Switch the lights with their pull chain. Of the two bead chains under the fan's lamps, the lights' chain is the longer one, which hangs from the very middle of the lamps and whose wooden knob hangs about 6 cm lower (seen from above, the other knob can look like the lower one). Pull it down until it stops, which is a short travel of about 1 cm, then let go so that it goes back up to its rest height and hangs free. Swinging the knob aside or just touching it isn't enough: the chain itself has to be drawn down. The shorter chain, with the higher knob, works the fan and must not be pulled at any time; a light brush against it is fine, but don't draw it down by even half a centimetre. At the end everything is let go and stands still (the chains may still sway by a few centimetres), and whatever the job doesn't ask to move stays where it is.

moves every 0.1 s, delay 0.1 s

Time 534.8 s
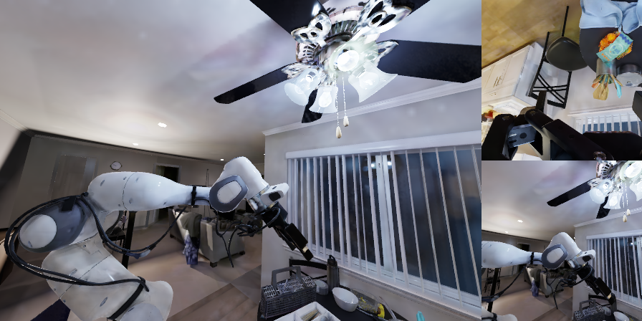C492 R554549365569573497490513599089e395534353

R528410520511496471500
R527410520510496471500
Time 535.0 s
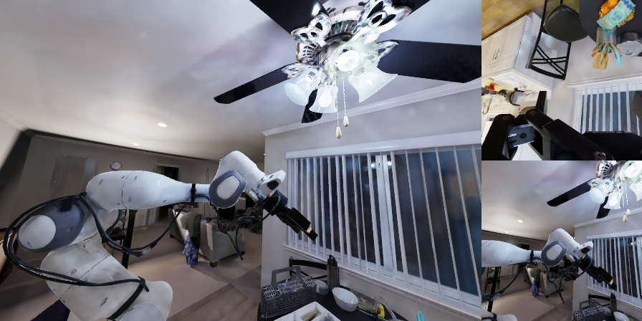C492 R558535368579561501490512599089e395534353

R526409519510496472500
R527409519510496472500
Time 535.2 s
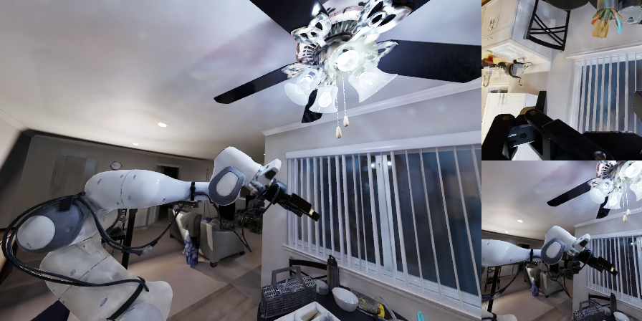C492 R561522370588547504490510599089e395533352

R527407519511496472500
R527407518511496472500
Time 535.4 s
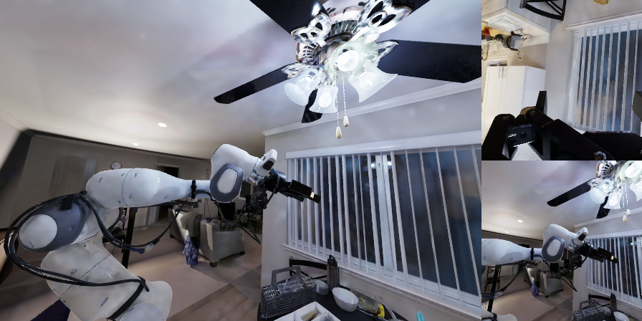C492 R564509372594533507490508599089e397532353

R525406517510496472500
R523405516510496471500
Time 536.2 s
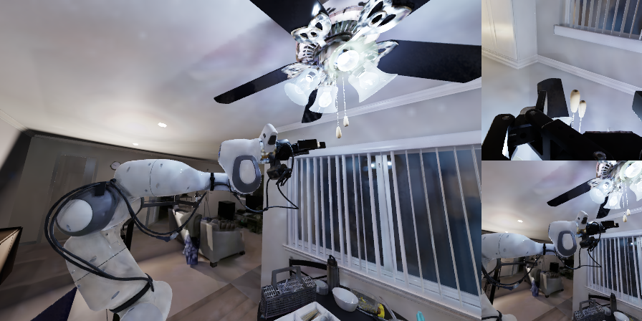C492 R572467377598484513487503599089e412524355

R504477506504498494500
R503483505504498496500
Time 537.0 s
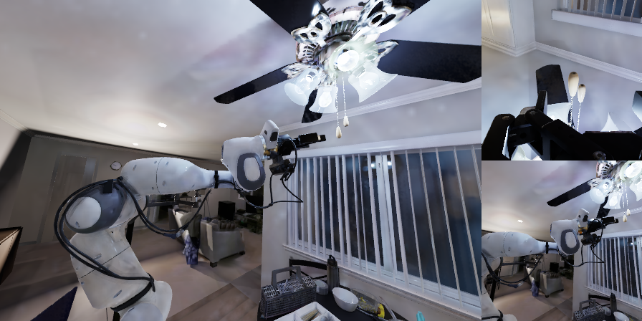C492 R572462378597480514486501599089e415523355

R502497501
hold
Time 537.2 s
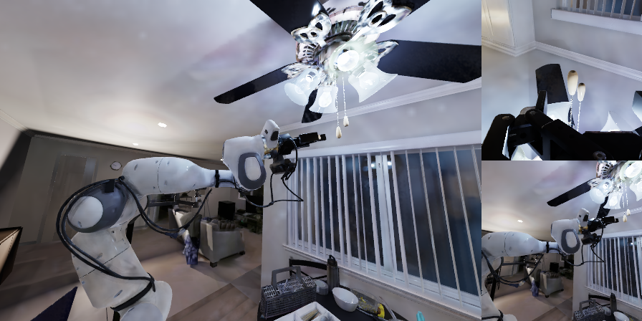C492 R573461379597480514485500599089e416523355

hold
hold
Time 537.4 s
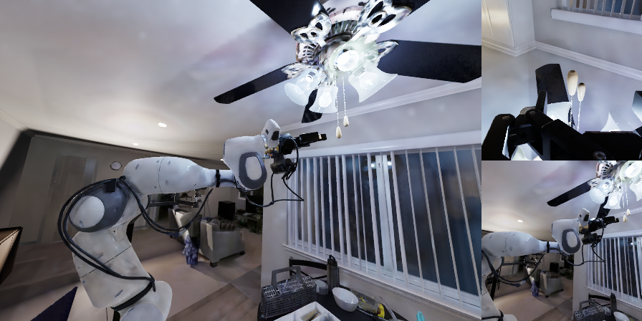C492 R573461379597479514485500599089e416523355

hold
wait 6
R507497499500500500469
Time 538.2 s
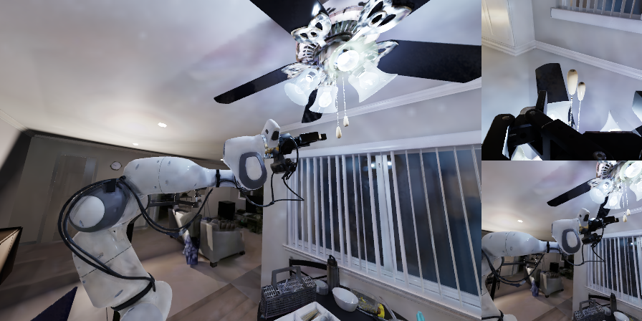C492 R573461379597479514485500599089e416523355

R515493498500500500469
R528487498500500500469
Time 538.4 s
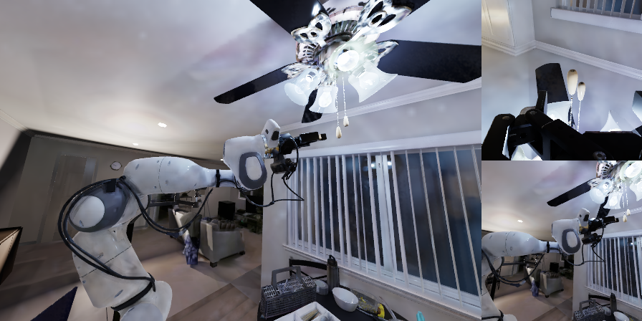C492 R573461379597479514485500599073e417523355

R540482498500500500485
R549480500
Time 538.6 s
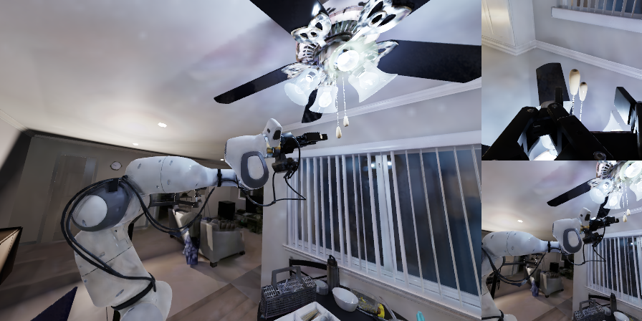C492 R576459378597479513486500599058e420522356

R553479504
R549482507
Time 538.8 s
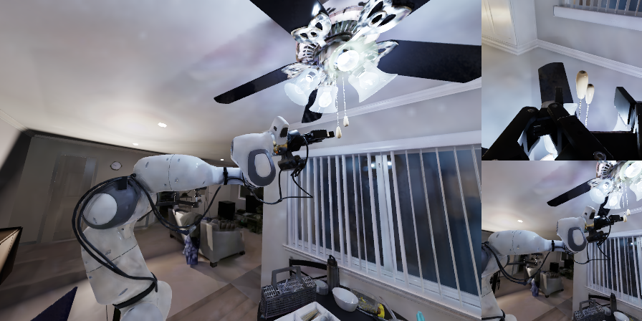C492 R583457377597479513486499599058e426520356

R544484508
R533487508
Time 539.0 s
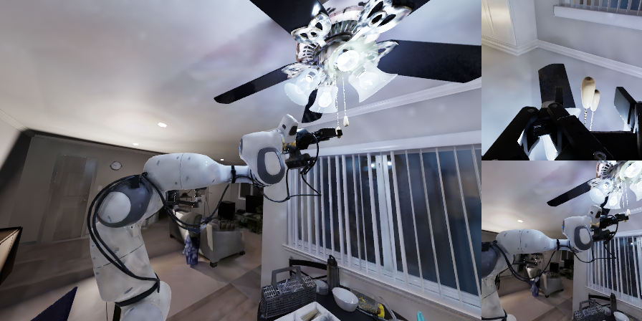C492 R590455378597478513486498599058e433519356

R524489507
R515492505
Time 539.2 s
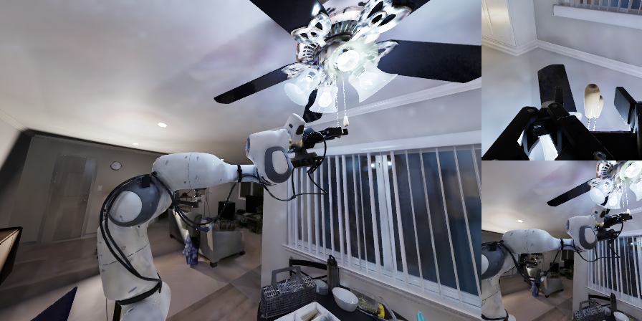C492 R594454378597478513486498599058e437519357

R508494504
R504496503
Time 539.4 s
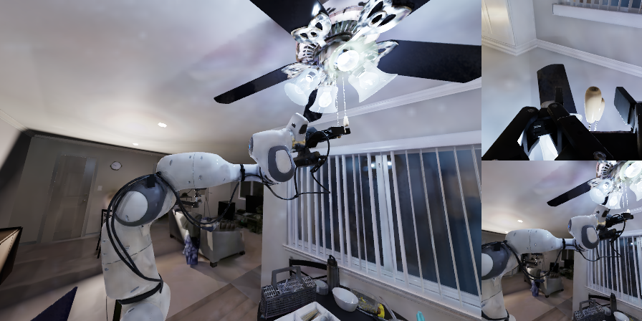C492 R595453379597478513486498599058e439519357

R503497502
R503498502
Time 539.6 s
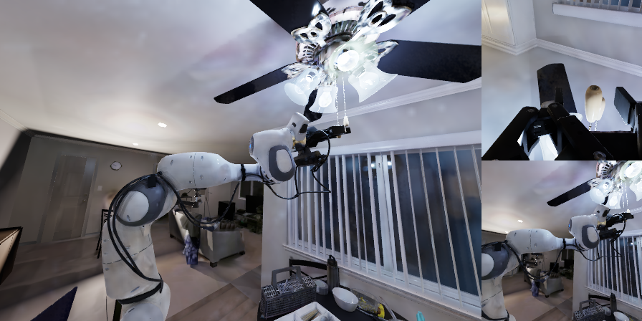C492 R595453379597478513486498599058e439519357

R503499503
R503499503
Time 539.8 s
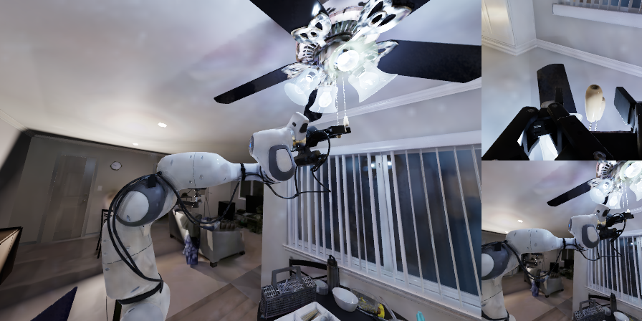C492 R595453379597479514486499599058e439519357

R503499502
R502500501
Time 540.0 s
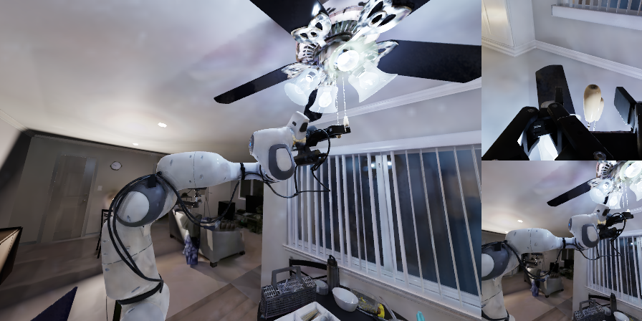C492 R595452380597479514485500599058e439519357

hold
hold
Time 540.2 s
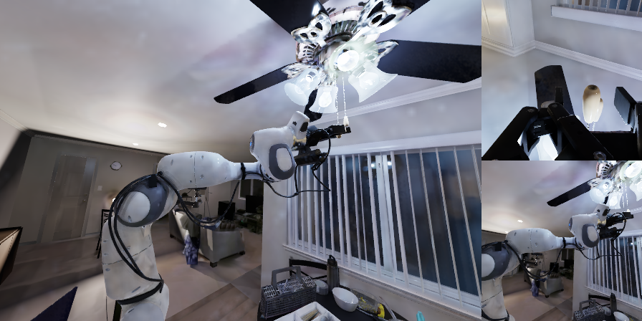C492 R596452380597479514485500599058e440519357

hold
R499500499500500500460
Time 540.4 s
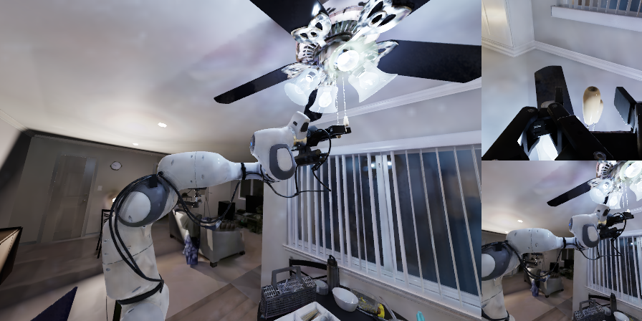C492 R596453380597479514485500599058e440519357

R499500499500500500460
R499500499500500500460
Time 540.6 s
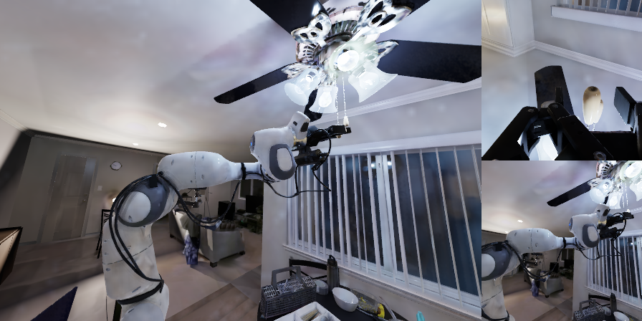C492 R596452379597479514485500599042e440519357

R499500500500500500460
R499500500500500500475
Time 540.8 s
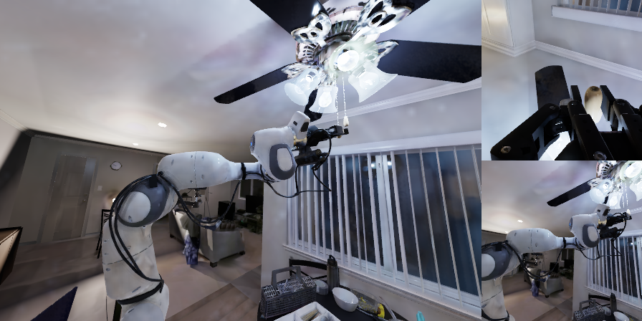C492 R596452379597479514486500599017e440519357

R499500500500500500483
R499500500500500500485
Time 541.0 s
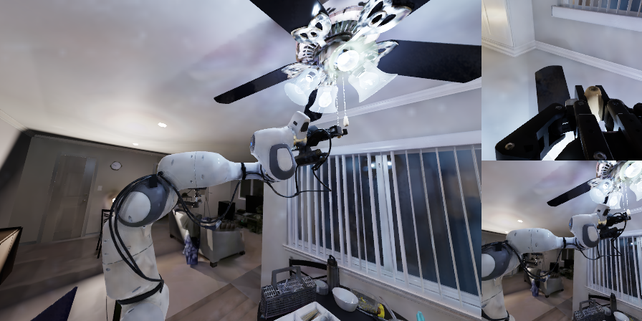C492 R596452379597479514486500599016e440519357

R499500500500500500485
R499500500500500500485
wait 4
R499504500
R499509500
R499513500
R499517500
R499517500
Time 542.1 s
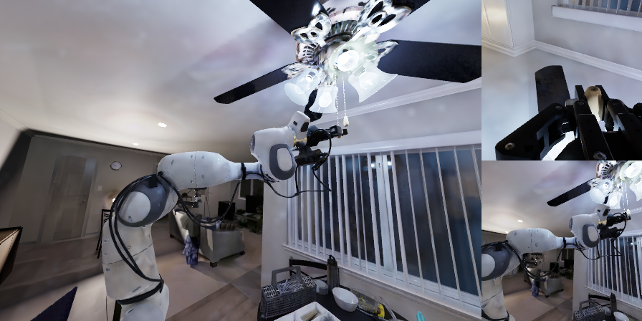C492 R596452379597479514485500599016e440519357

R499517500
R500517500
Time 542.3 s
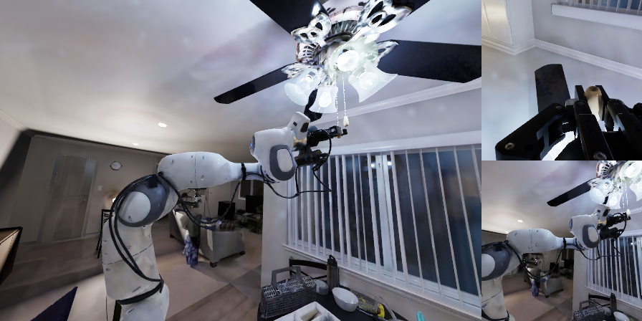C492 R596452379597478514485500599016e440519357

R500517500
R500517500
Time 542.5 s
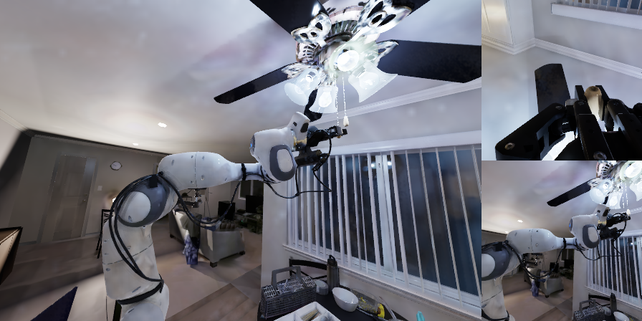C492 R596452379596478514485500599016e440519357

R500517500
R500517500
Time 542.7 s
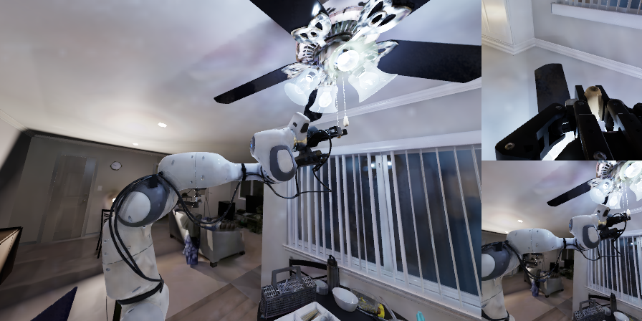C492 R596453379596478514485500599016e440519357

R500514500
R499510500
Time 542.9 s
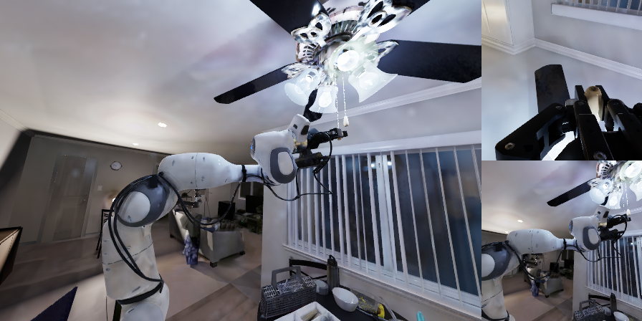C492 R596455379597478514485500599016e439519357

R499505500
R500505500
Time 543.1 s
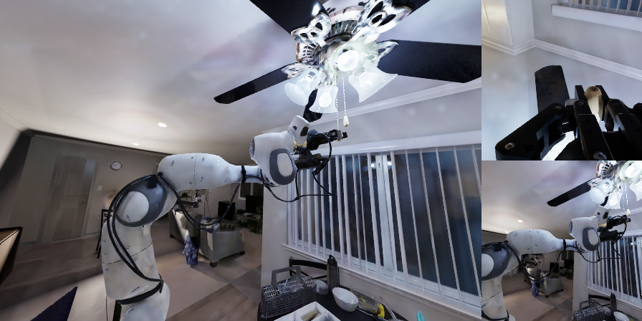C492 R595455379596478514486500599016e439519357

R501505500
R502505500
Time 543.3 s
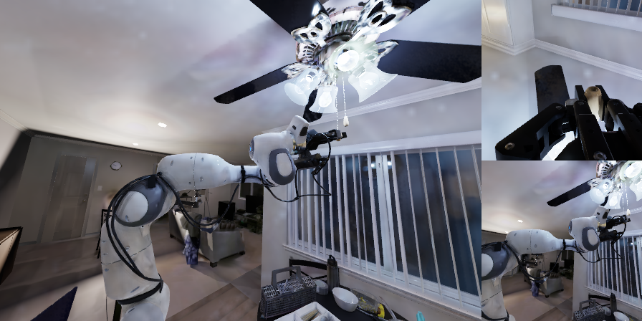C492 R595455379596478514486501599016e438519357

R503505500
R503505500
R503505500
R503505500
R503505500
R503505500
R503502499500500502540
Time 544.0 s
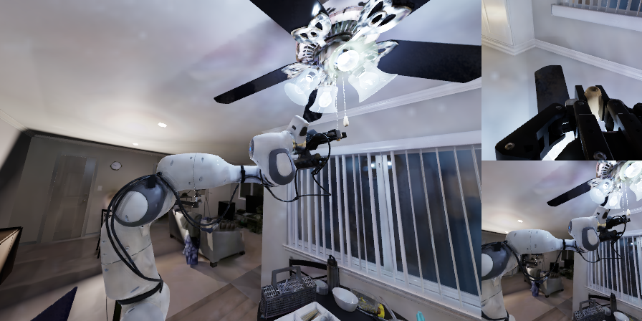C492 R595455380596478514486501599016e438519357

R503498499500500502540
R500499499500500502540
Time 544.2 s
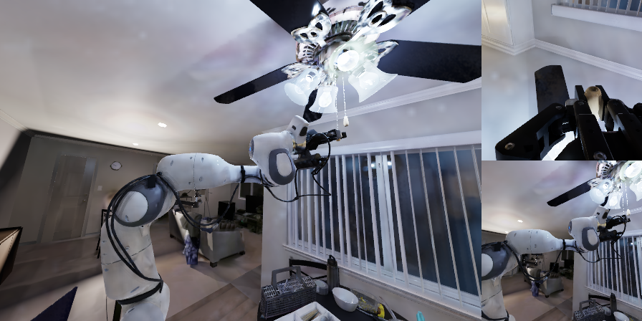C492 R595456380597479514486501599026e438519357

R495495498501500500540
R479492496501500499540
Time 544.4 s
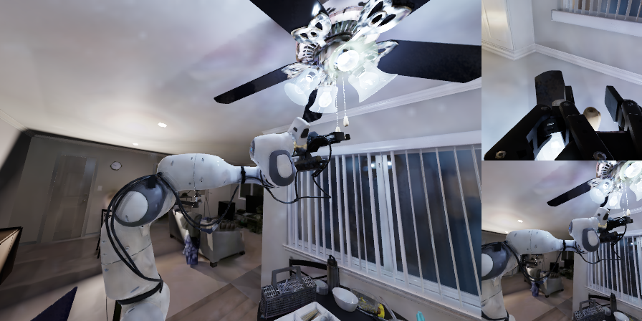C492 R596459380597481514486500599052e438519357

R465491494501500498537
R452493492501500498525
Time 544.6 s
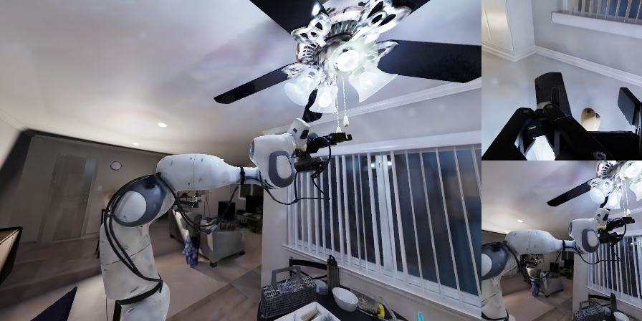C492 R594460380597481514485500599077e435519356

R444495490501500498512
R448496490
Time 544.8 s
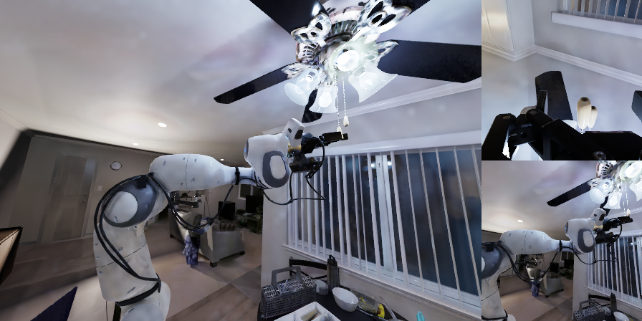C492 R588460379597481514485500599089e429520356

R455496491
R470493493
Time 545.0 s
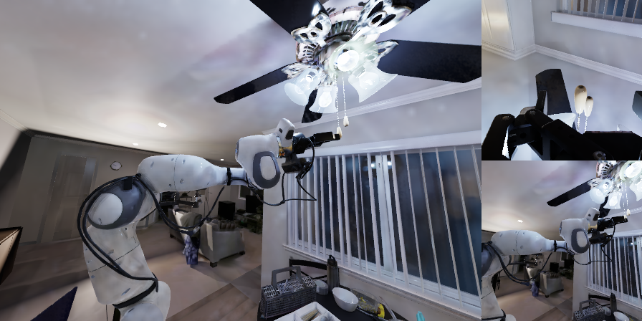C492 R580461378597481515485500599089e423521354

R483490495
R493487496
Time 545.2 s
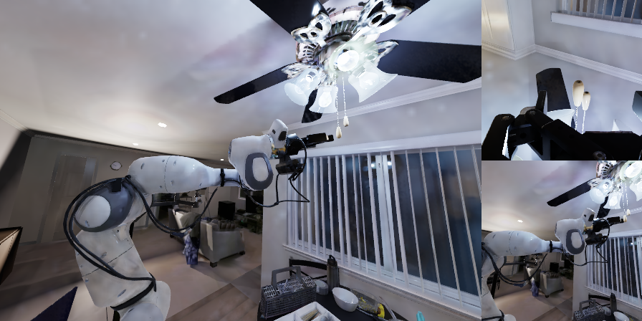C492 R577463377597481515485500599089e419522354

R498485496
R499483496
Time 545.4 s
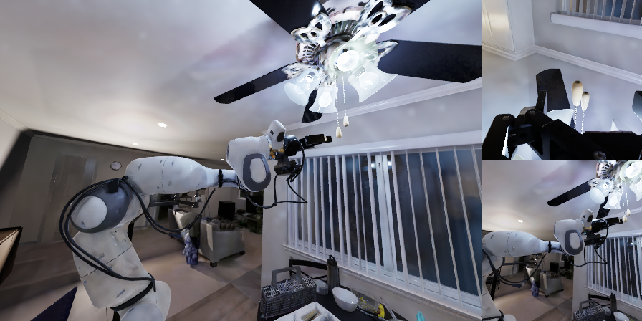C492 R577463377597481515485500599089e418522354

R499483496
R499484497
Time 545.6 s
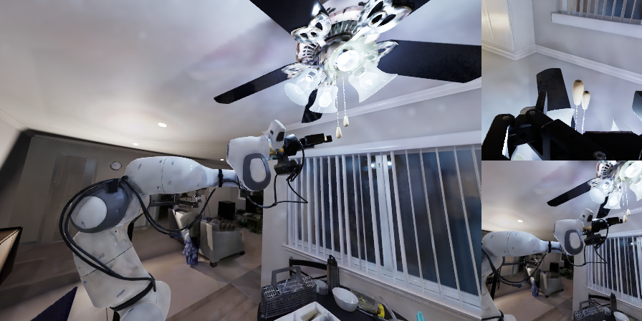C492 R576462377597481514485500599089e418522354

R500488498
R502494499
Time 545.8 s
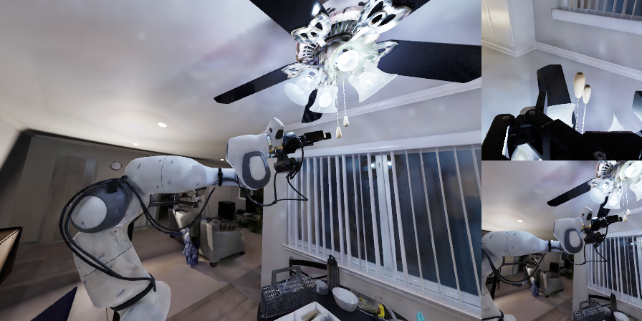C492 R575459377597479514485500599089e418522354

R504499500
R505501500
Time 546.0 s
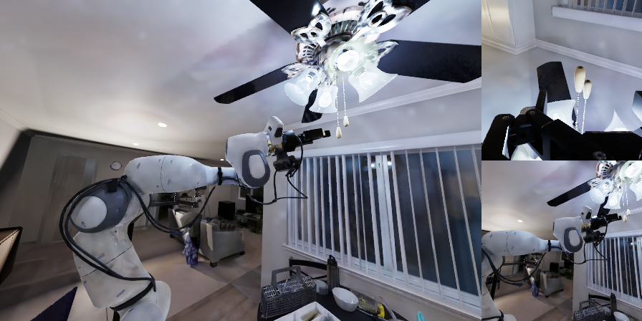C492 R575459377597479514485500599089e418522354

R505502500
R504501500
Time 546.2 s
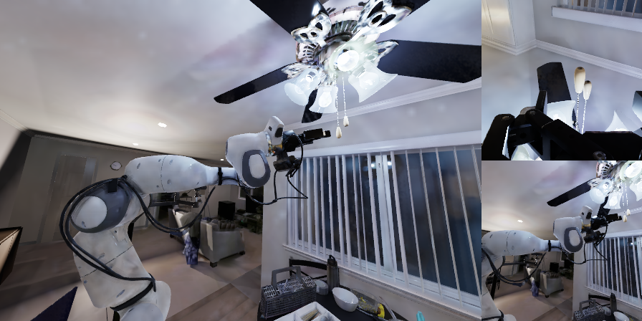C492 R576459376597479514485500599089e419522354

R503500500
hold
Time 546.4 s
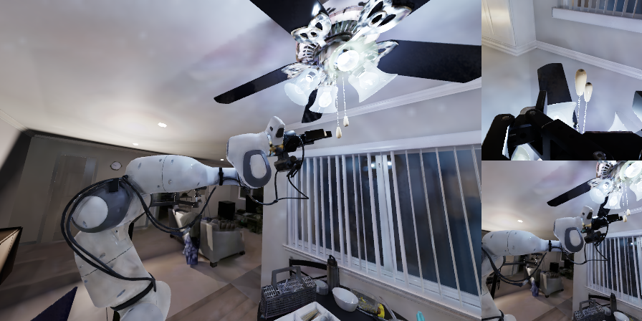C492 R576459376597479514486500599089e419522354

hold
hold
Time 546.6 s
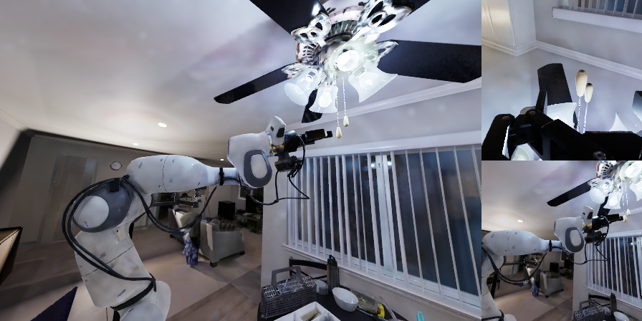C492 R577459376597479514486500599089e419522354

hold
hold
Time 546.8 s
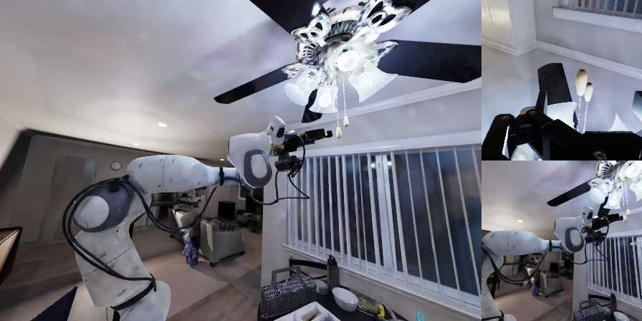C492 R577459376597479514486500599089e420522354

hold
hold
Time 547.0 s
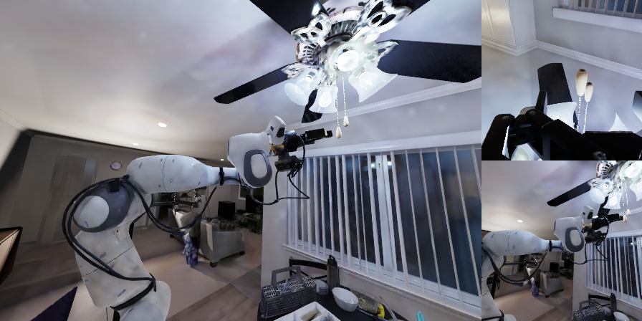C492 R577459376597479514486500599089e420522354

hold
hold
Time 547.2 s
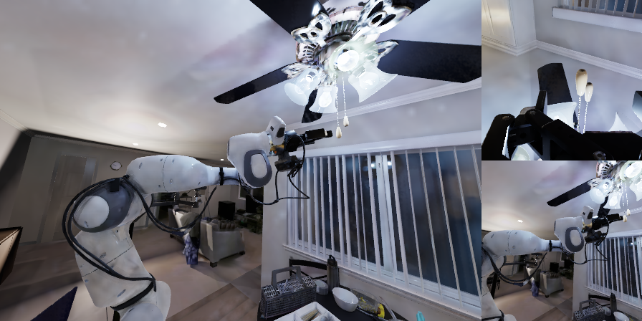C492 R577459376597479514486500599089e420522354

hold
hold
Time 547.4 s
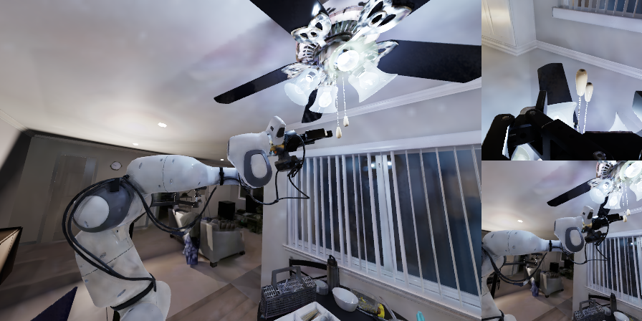C492 R577459376597479514486500599089e420522354

hold
hold
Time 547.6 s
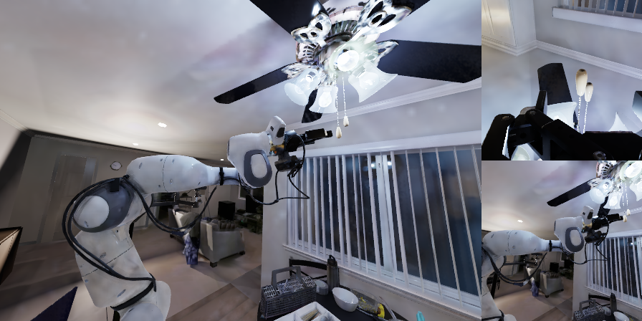C492 R577459376597479514486500599089e420522354

hold
hold
